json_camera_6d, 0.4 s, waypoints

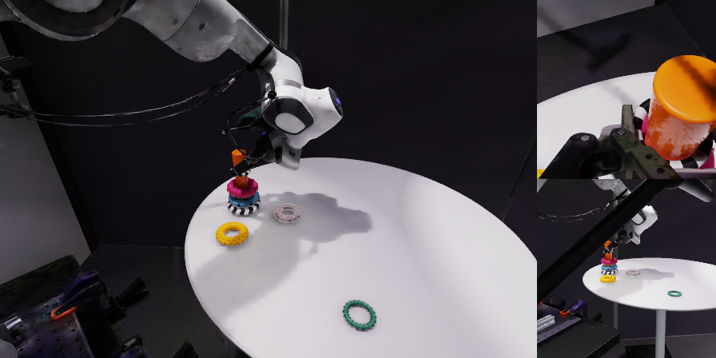R -86 -31 810, -68 40 61, 45 -43 78, 58. Camera 501, -1 -88 -48
{"arm": {"position": [-0.086, -0.031, 0.810], "rotation": [-0.576, -0.809, -0.115, 0.449, -0.430, 0.783], "gripper": 0.058}}

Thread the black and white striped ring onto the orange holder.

{"arm": {"position": [-0.084, -0.001, 0.828], "rotation": [-0.576, -0.809, -0.121, 0.447, -0.435, 0.782], "gripper": 0.023}}
